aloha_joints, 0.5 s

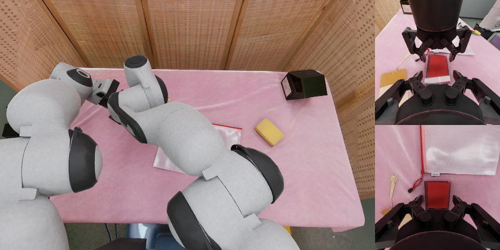R joints 34 52 0 -76 6 122 84, 589 157 37, -13 2 -99, -98 16 13, 85. L joints -4 49 20 -91 -58 96 94, 599 217 47, -20 -74 -64, -98 16 12, 85. Camera 233 -13 862, 37 0 -93, 3 -100 1
[-0.063, 0.849, 0.351, -1.594, -1.009, 1.680, 1.643, 1.00, 0.585, 0.900, -0.005, -1.334, 0.108, 2.137, 1.464, 1.00]

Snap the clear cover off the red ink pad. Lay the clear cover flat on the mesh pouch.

[-0.065, 0.848, 0.352, -1.594, -1.009, 1.680, 1.643, 1.00, 0.587, 0.932, -0.002, -1.327, 0.109, 2.163, 1.473, 1.00]
